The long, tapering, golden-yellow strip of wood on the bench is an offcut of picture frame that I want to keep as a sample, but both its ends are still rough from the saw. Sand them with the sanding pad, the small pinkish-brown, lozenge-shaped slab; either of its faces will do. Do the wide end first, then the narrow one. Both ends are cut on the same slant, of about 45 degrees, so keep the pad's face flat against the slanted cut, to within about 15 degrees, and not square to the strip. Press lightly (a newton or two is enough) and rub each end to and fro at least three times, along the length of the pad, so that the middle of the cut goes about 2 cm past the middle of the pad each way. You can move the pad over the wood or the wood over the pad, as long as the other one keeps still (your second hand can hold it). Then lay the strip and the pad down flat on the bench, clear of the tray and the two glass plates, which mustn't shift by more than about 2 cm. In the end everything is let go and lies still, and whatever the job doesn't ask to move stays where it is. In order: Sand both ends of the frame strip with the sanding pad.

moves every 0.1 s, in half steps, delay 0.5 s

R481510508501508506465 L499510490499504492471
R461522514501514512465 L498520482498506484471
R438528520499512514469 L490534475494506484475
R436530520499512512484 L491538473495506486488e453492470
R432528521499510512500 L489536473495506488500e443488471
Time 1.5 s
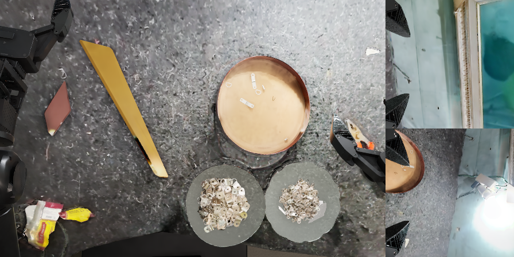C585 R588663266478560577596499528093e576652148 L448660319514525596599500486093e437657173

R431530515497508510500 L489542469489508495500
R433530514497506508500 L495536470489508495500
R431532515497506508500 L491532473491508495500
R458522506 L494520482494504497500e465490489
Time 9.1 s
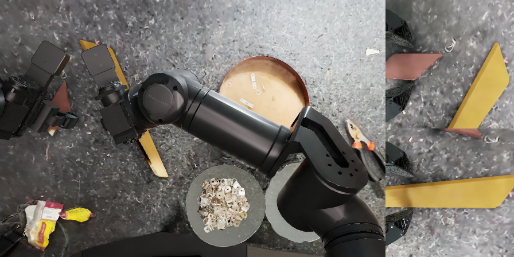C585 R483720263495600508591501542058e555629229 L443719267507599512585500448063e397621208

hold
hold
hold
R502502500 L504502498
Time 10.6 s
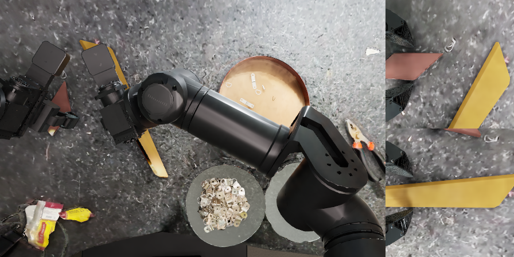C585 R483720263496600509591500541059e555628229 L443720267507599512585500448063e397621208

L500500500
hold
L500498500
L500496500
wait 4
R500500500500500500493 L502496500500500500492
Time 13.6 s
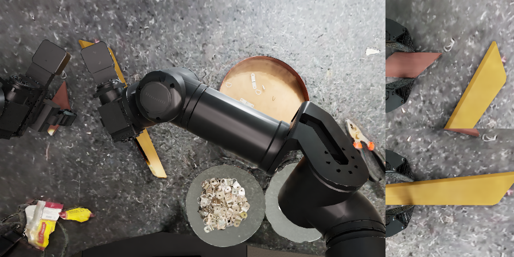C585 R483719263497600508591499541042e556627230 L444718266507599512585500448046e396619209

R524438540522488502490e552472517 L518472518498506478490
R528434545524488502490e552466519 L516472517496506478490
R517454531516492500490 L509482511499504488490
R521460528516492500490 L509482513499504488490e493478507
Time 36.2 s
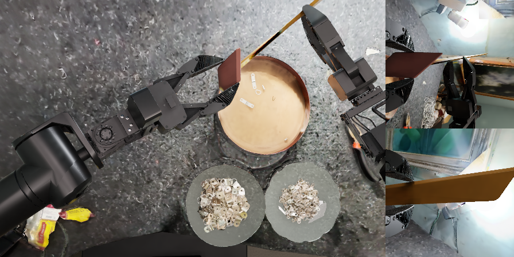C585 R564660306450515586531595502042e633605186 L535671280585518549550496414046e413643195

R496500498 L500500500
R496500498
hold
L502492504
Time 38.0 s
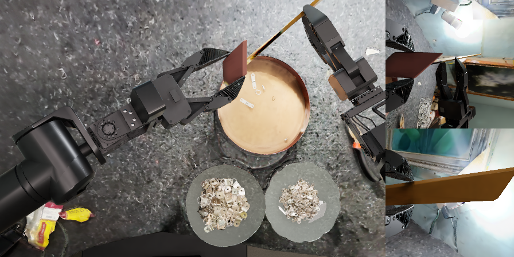C585 R564660306451515586531595501042e633605186 L536668282585517549551496414046e414643196

L498536484498500498490
L501514494e509510487
L506494501
L505474510
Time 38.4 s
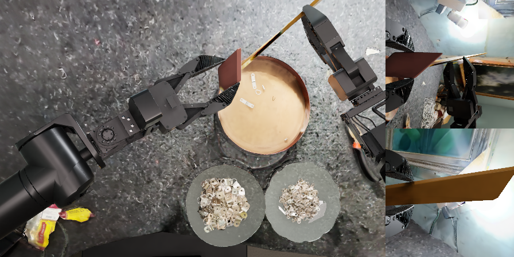C585 R564660306450515586531595502042e633605186 L535674280585516550551497414046e414645194

L507466509
R498502498 L505462514
L504462516
L504464516
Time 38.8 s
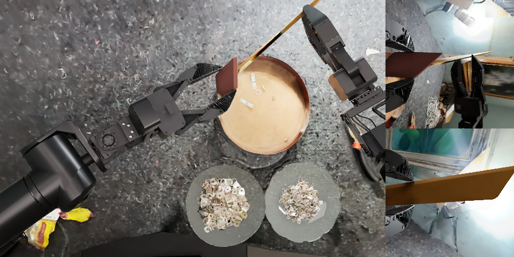C585 R565660306451515586531595502042e633605186 L535678279585517549550496414046e415646192

L503464514
L503464514
L501462514
L499486506
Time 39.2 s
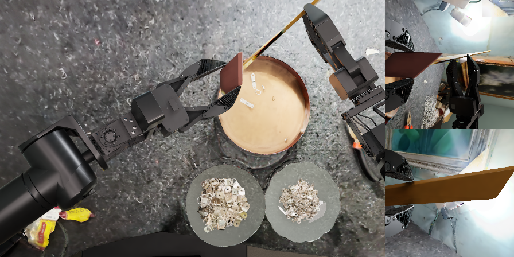C585 R565659306451514586531595502043e633605186 L536672280586517549550495414046e415645194

L496510498
L493528493
L495536488
L495536486
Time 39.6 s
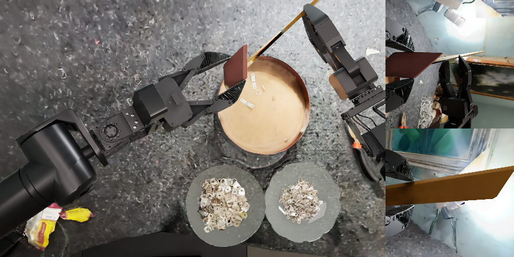C585 R564660306450515586531595502043e633605186 L537667282586517549550495414046e415644196

L495534486500498500490
L497534486
L499536486
L497534486
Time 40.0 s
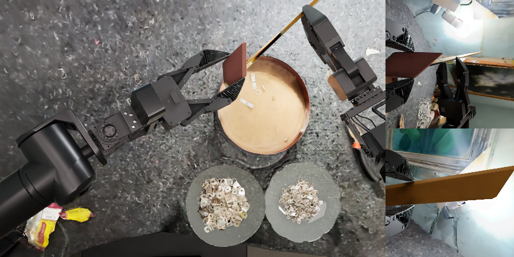C585 R564660306450515586531595502043e633605186 L536669282585515550551496414046e415645195

L497534486
L501512494
L506488503e506504495
L507472507e504502500
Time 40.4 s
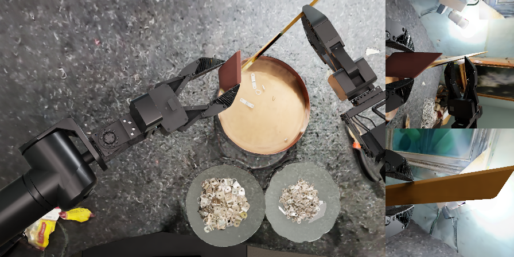C585 R564660306450515586531595502043e633605186 L535675280585515551552497414046e415646192

L507464509
R498502496 L507464511
L503464514
R498502498 L503464514
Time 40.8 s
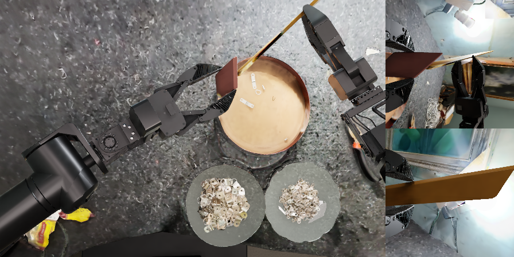C585 R565660306451515586531595502043e633605186 L535678279585517550551496414046e416647191

R498502498 L503466514
L501464514
L501462514
L501476510
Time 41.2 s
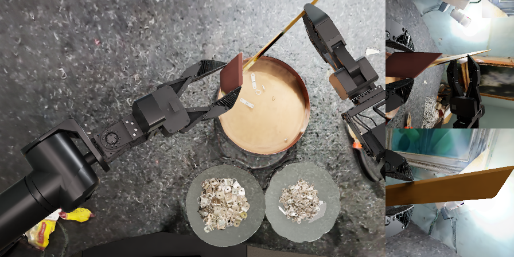C585 R565659306451514586531595502043e633605186 L537673280585516550551496414046e416646192

L499490506
L496496504
L496496504
L498496504
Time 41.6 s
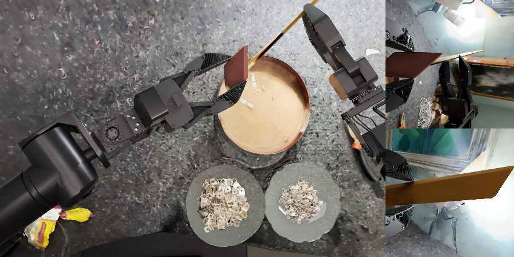C585 R564659306450515586531595502043e633605186 L538667281585516550551496414046e416646194

hold
hold
hold
hold
hold
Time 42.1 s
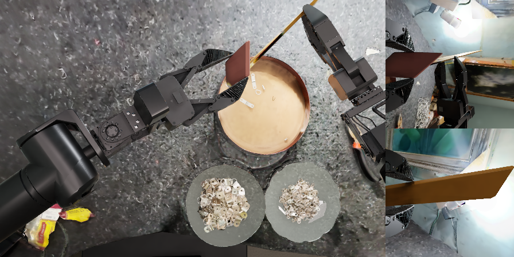C585 R564660306450515586531595502043e633605186 L538665282585516550551496414046e416645194

hold
L499510494500498498490
L497522488502494498490
L498534482
L502536476498496498490
L502532480
L504536478500496498490
L502534480500494498490
L504536476
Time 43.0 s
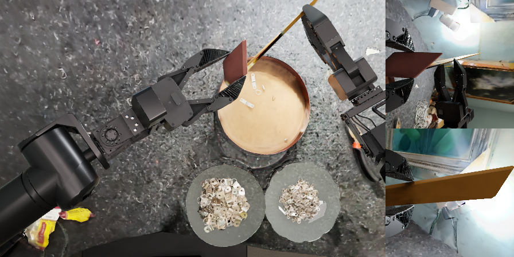C585 R564660306450515586531595502043e633605186 L537668282584514553554497416046e416646192

L504534478500496500490
L504532480500494500490
L509514485
L508490497
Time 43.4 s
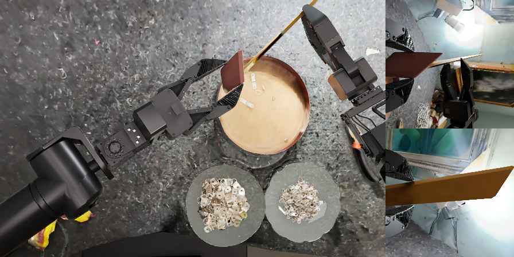C585 R564660306450515586531595502043e633605186 L536673279582512557557496418046e417648189

L509476505
L505470510
L503470510
L503470512
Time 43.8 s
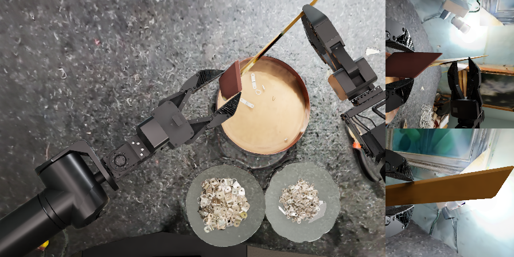C585 R564660306450515586531595502043e633605186 L537678276580512559560496420046e418649186

L503470512
L503470510
L503470510
L503470510
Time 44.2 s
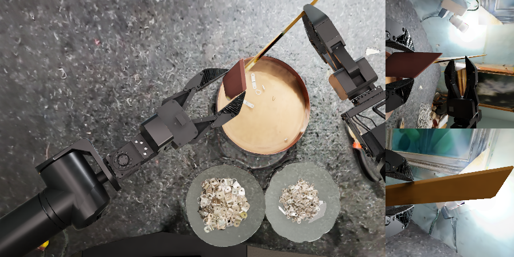C585 R565660306451515586531595502043e633605186 L538673277580513559560496420046e418649187

L500492504e505504493
L498512496e507508485
L497530488
L497536486
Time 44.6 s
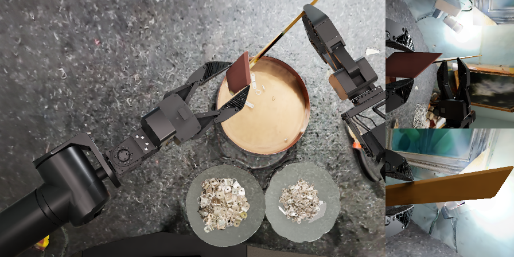C585 R565660306451515586531595502043e633605186 L539667279580513559560496420046e418649188

L498536484
L502536482500500498490
L502536482
L502540482
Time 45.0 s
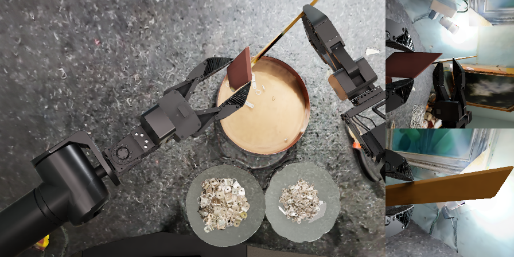C585 R564660306450515586531595502043e633605186 L538667280580512559560497420046e419649188

L500538482
L502536482
L505514489
L508492499
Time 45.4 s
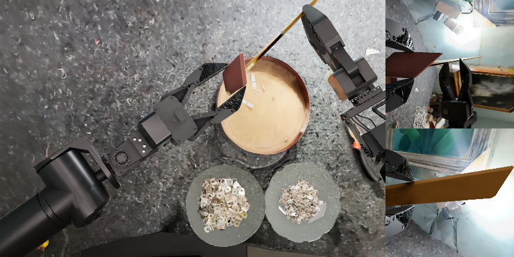C585 R564660306450515586531595502043e633605186 L537672278579510560561497420046e419650185

L508478503
L507470507
R498502498 L505468510
L503470512
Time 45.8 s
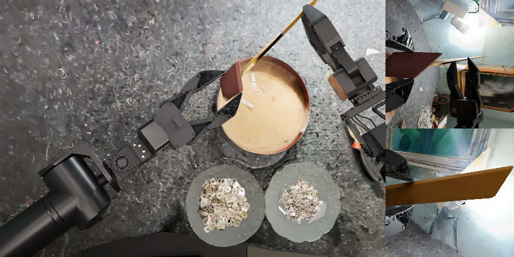C585 R564660306451515586531595502043e633605186 L537678276579511560560496420046e420651184

L503470512
L503468512
R498502498 L503468510
L501466510
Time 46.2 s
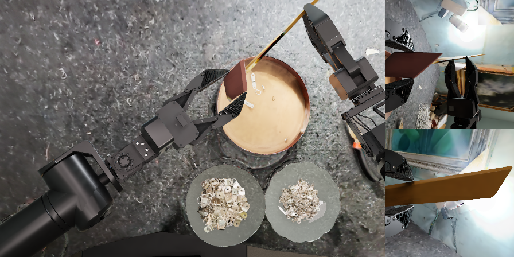C585 R565659306451515586531595502043e633605186 L538673277580511559560496420046e420650185

L501480506
L500490504
hold
hold
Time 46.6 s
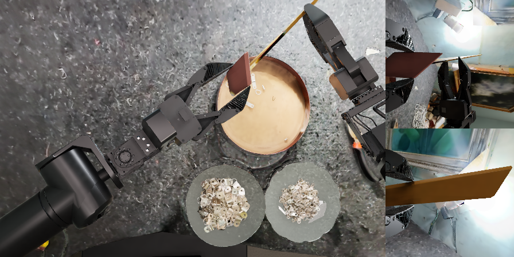C585 R565659306451515586531595502043e633605186 L539668279580511559560496420046e420650187

R498502500498498496490 L472514499496498502490
R496502500497498492490 L445530497490498505490
R500498502499498492490 L443534497491498507490
R492506503495494486490 L445530495485496509490
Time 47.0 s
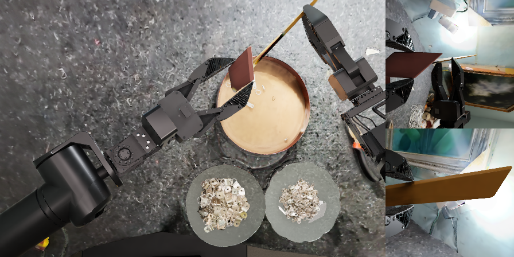C585 R564660306450515586531595502043e633604186 L539665280580511559560496420046e418649188

R482516500492490479490 L439532492477496510490
R482510502494490478490 L437528496479496512490
R476514498492490479490 L437528496479494512490
R467518495492490477490 L435528494477492512490
R467516495492490479490 L439526496479494512490
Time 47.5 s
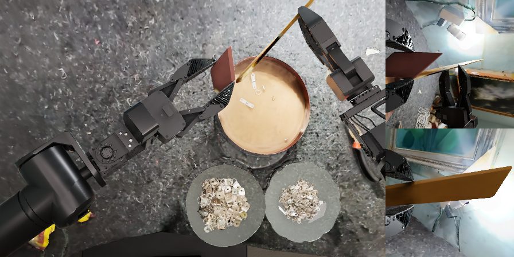C585 R562662305448522583537593499043e633604186 L529671279578519560562492422046e412646186

R463518493492490479490 L439524494481494512490
R461522492492490477490 L433526494479492514490e477484492
R461518490492490481490 L439522496483492512490e483488492
R459522490492490479490 L439522496483492512490
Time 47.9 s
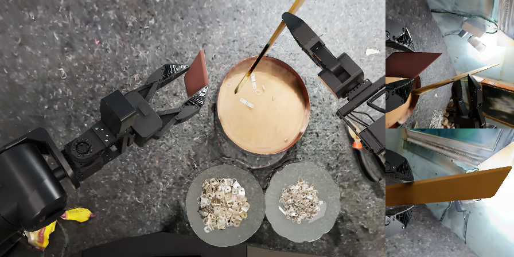C585 R556667303447536576553585497043e632604188 L516677278573536558566484427046e405642185

R453528488492488475490 L435530490479492514490
R452522486494488480490 L442522498483492512490
R455522488494490480490 L444518499485492511490
R452532484490490477490 L439524496483492514490
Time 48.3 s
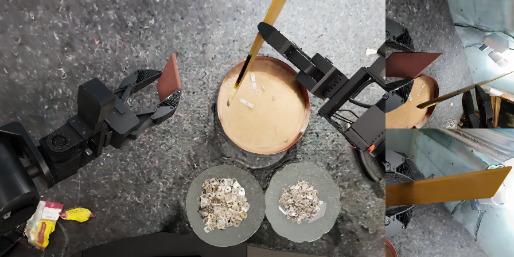C585 R547672300447550569565575496043e631606192 L504682277567550555571480433046e399638185

R452528486492490481490e469534529 L443522497485492513490
R457528488494490480490e467536529 L445522497485492513490
R456534486492492477490 L443526493483492514490
R454530484490492479490 L445524497485492513490
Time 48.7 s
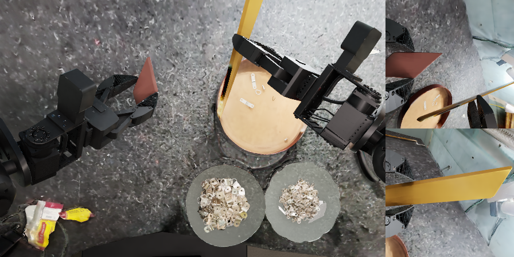C585 R538679296451563561578563497043e627610197 L493688275559563550576477440046e396634185

R452530486492490481490 L447522497485492513490
R452536486492490477490 L445524495485492513490
R456534484492490479490 L449524497487492513490e505504506
R454532484492490479490 L451526495487492515490e509506509
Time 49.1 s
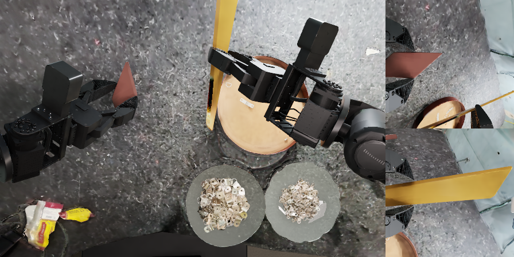C585 R527687291458574552587549500043e620617204 L481693273550574545582478447046e395632187

R458540484490490475490 L455526492485492513490
R458534484490490481490 L461524494487494513490
R462534486490490479490e433520533 L459528494487494515490
R462542484489488473490e419520536 L459534488485494515490
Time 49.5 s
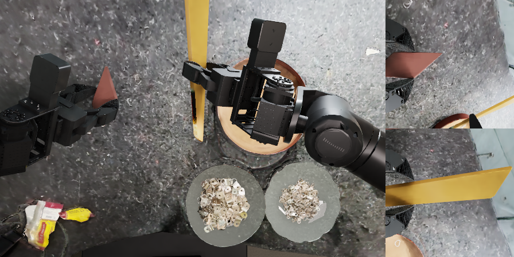C585 R516694286466583543593536505043e610622213 L470698271539584539587481454046e394631189

R463532487492492481490 L469528489487494513490
R473532489492492479490 L471528491487494513490
R479534490490490477490 L471532491487496515490
R475530488492490479490 L473530491489496515490e504490524
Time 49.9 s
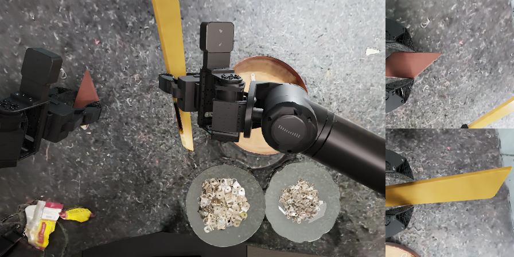C585 R509702282478591535597520511043e597625221 L461703270528590533591487460046e396632192

R485526495494496484490 L483526490491498511490e500488522
R489524495495498490490 L479526490491500511490
R496520496497498490490 L481522492493498511490
R498514498499498492490 L491516495495498507490
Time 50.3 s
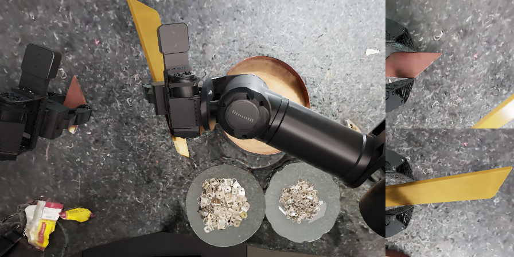C585 R500709277489596526598506519043e583627227 L453708268516595525593494465046e398632195

R500512502 L499516494
R505512506 L500516496e495490509
R507512505 L502516496e493488507
R504512504 L496514496
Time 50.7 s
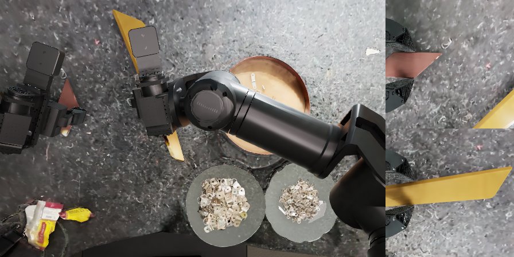C585 R497714275497597523597498522043e574627229 L449713267508598521594500467046e399631199

R506512501 L498514496
R506512501 L498514496
R506510503 L500510496
R504504504 L501508494
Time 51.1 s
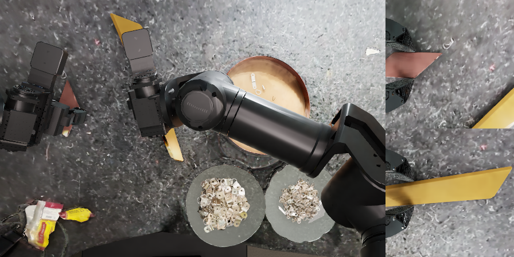C585 R497716275498597523597497523043e571627230 L449715267507598519594500467046e399631200

R504502504 L501506494
R504502504 L502506496
R504502504 L502506496
R504502504 L501506494
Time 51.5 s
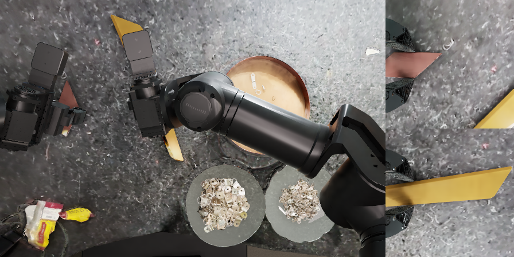C585 R497718275498597523597497523043e571628229 L449717267507598520594500467046e399630200

R504500502 L502504496
hold
hold
hold
R500500500500500500520 L500500500500500500520
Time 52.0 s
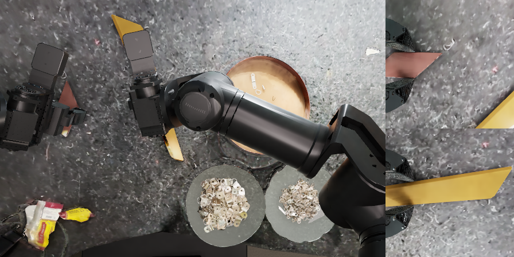C585 R497718275498597523597496523043e570628229 L449717267507598519594500467046e399630200

R500500500500500500520 L500500500500500500520
R500500500500500500518 L500500500500500500518
R500500500500500500509 L500500500500500500508
hold
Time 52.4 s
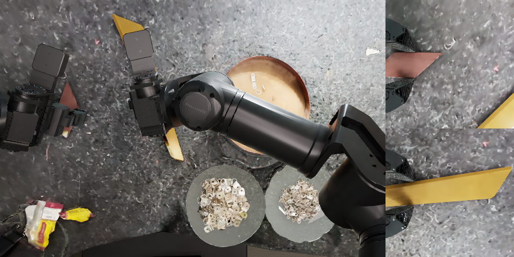C585 R497718275499597523597496523043e570628229 L449717267507598519594500467046e399630200

hold
hold
hold
R500478500 L500478500
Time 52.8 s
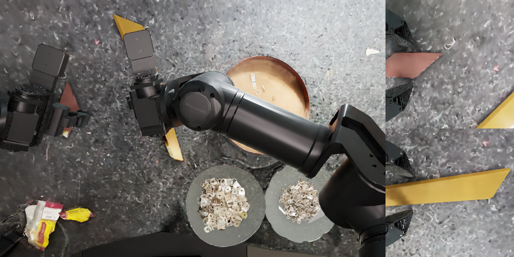C585 R497718275499597523597496523061e571628229 L449717267507598519594500467065e399630200

R500456500 L500456500
R498434504 L497432506
R498422504 L493418511
R496428504 L495426511
R496442504 L495440511
R498470502 L495466507e487476509
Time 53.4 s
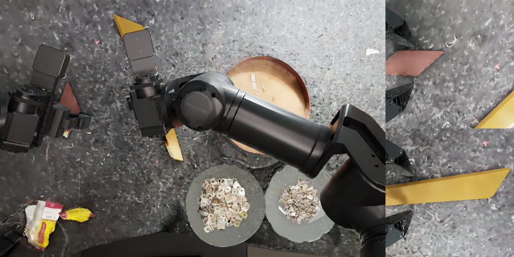C585 R497714275499597522597496522062e572627230 L450714265507598518594499467065e399629201

R498490502e505484510 L494488505e491482507
Re505488508 L494498501
L496498502
L496496504
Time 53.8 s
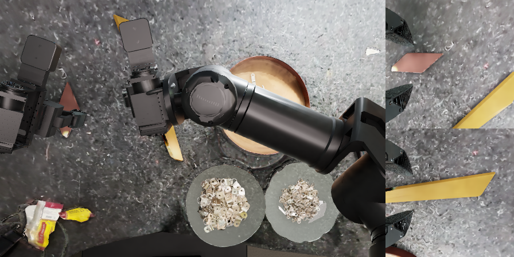C585 R497701275499597522597496522062e574624232 L450700266507598518594499467065e396625202

L498498502
hold
hold
hold
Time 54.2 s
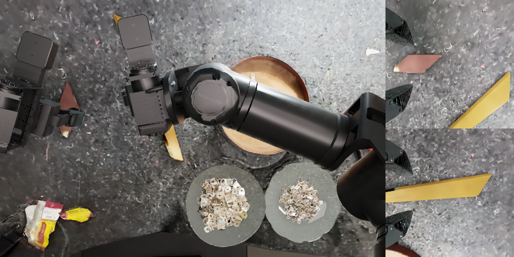C585 R497699275499597523597496522062e575622233 L449699266507598519594499467065e395623203

hold
hold
hold
hold
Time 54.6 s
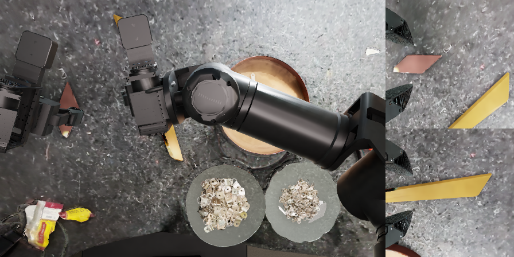C585 R497699275499597523597496523062e575622233 L449699266507598519594500467065e395623203

hold
hold
hold
hold
